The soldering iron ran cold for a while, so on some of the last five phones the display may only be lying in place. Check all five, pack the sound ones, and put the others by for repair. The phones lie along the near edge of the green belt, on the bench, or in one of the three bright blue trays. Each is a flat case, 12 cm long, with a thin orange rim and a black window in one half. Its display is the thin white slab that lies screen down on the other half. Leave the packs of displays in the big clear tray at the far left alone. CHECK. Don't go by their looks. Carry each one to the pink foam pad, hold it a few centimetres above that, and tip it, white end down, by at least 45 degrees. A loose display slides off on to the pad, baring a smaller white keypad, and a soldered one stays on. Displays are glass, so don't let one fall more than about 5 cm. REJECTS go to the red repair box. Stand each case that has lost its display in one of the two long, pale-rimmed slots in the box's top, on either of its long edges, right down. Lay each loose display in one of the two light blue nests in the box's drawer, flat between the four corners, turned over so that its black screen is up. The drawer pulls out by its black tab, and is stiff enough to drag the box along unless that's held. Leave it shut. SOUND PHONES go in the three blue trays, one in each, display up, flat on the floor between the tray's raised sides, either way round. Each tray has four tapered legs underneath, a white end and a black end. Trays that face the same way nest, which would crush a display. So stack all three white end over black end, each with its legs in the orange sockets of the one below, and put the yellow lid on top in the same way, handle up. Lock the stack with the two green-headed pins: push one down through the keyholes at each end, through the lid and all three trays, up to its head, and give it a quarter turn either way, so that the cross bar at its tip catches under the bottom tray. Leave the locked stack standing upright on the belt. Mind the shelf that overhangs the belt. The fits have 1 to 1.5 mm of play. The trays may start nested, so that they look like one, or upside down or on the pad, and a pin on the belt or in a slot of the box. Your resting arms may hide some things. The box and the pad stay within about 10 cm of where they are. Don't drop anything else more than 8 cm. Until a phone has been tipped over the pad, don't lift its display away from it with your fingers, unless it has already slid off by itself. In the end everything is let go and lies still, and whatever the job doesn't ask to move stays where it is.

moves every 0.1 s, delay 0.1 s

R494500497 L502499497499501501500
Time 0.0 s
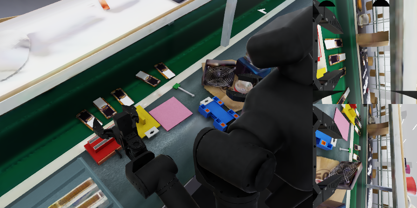C550 R574684434424527559562502579108e682629345 L450683394443524578581503558108e542678277

R487500494499499500500 L505499494499502501500
R473500481493495502500e513507524 L509498488494509505500e477485467
R463500471489491504500e518509535 L513496484489516509500e464478455
R454500459487483505500 L513494481481524515500
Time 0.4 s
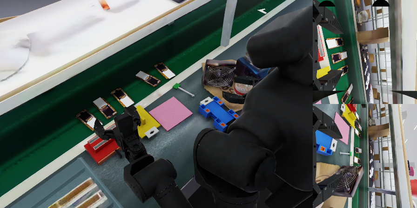C550 R567685429422530554559507581108e683631350 L453683392449526582586510550108e536674270

R453500456486479505500 L515495481476529517500
R455498460491476502500e504526543 L512494479473531518500
R456497465496474501500e500533552 L512495480473531516500
R460497475502471498500 L510495481472531513500
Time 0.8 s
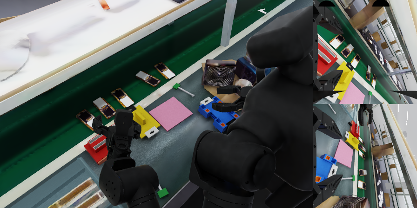C550 R550686411409535523532524592108e685639366 L460681384478548585592538502108e513658255

R464497484506469495500 L509496482471531512500
R470494499512467491500 L506496484471531510500
R473492510516466488500 L507497486471532508500
R480491518516474490500 L503499489478524506500
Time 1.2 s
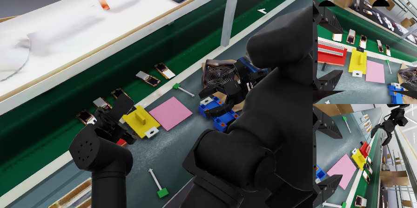C550 R538688403413545483489517598108e678653395 L466680377506578562574538445108e486630256

R486491519513482493500 L498501491485516504500
R491496515513481489500 L501504491485516502500
R491497519515478485500 L500504489482519502500
R489493524517477483500 L504505490482520500500
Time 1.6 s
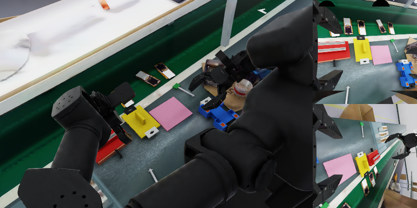C550 R533687408430563467461504592108e660654425 L468680374516591538553524419108e471595270

R489494525518477482500 L503504492484519500500
R487494525517478482500e429455558 L504503492487516499500
R486495525516481482500e431451547 L505502492489514499500
R484495519512487487500e445462530 L505501492493509499500
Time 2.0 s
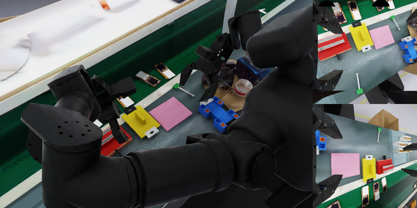C550 R530687415457583464436500577108e637643448 L470681370524596512530505405108e468583287

R482495512508493493500 L505500494497505500500
R490499505504497497500 L503500496
R497500501 L502500498
hold
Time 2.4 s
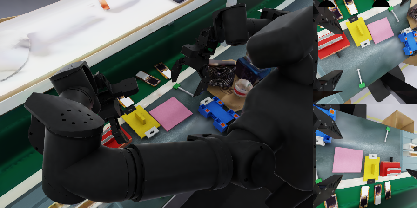C550 R525686419468590469429499570108e622634454 L472681368525597507524501403108e468582290

hold
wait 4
R505502500503499501500
R509505500506497502500
R512510504517492503500
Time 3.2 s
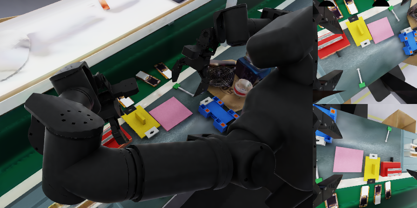C550 R526686419468590471428496569108e623633455 L472681368525597506524500403108e468582290

R511513507527488504500
R513514506533481501493
R514515507536477497493
R521514506533472490483
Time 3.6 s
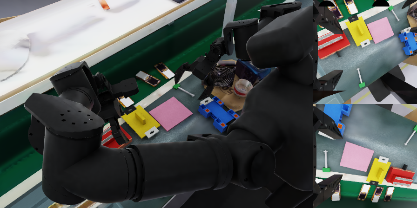C550 R530690423466594501417469548106e621624457 L472681368525597506524500403108e468582290

R528514503529469484486
R535508500516467480480
R540503492503467476486
R535496494493473480485
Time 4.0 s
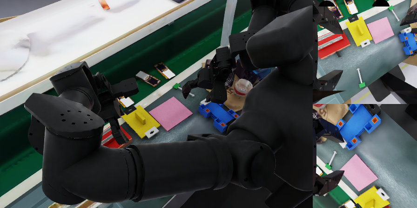C550 R542696420483597517401483496086e610604459 L472681368525597506524500403108e468582290

R530495492486476483490
R527495492481478486494
R524495490478479487500
R523496489477482489500
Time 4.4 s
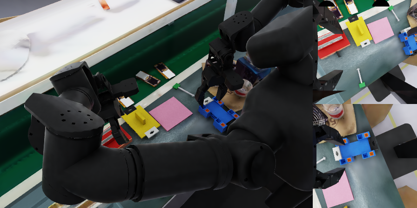C550 R555694414506600493408503460074e622596460 L472681368525597506524500403108e468582290

R521498489477484491500
R517503491484489494500
R511507493492495497500
R506505494496498499500
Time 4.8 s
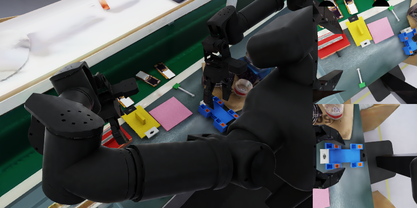C550 R563694410521593471419500442074e623600460 L472681368525597506524500403108e468582290

R502502498
hold
hold
hold
